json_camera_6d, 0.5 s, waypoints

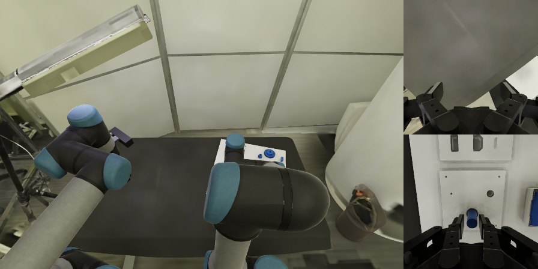R 140 224 1044, 2 69 72, 96 18 -19, 24. L -303 143 771, 4 67 74, 78 44 -44, 85. Camera 970, -2 -69 -72
{"right": {"position": [0.140, 0.224, 1.044], "rotation": [0.263, -0.702, 0.662, 0.965, 0.178, -0.194], "gripper": 0.024}, "left": {"position": [-0.303, 0.143, 0.771], "rotation": [0.623, -0.596, 0.507, 0.781, 0.440, -0.442], "gripper": 0.085}}

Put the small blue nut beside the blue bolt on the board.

{"right": {"position": [0.144, 0.202, 1.024], "rotation": [0.263, -0.703, 0.661, 0.965, 0.179, -0.194], "gripper": 0.024}, "left": {"position": [-0.303, 0.143, 0.771], "rotation": [0.623, -0.596, 0.507, 0.781, 0.440, -0.442], "gripper": 0.085}}
